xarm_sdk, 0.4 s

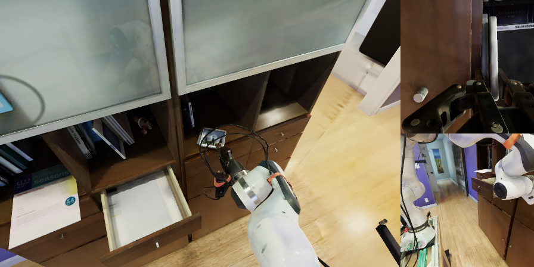R 745 -249 366, 100 5 -6, 6 0 100, 20. Camera 229 63 1123, 61 -27 -74, -40 -92 0
arm.set_servo_cartesian([744.5, -248.6, 365.9, 93.3, 0.1, 92.7])
arm.set_gripper_position(193)

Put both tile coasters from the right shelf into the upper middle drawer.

arm.set_servo_cartesian([739.1, -249.0, 385.3, 93.2, 0.3, 92.8])
arm.set_gripper_position(0)
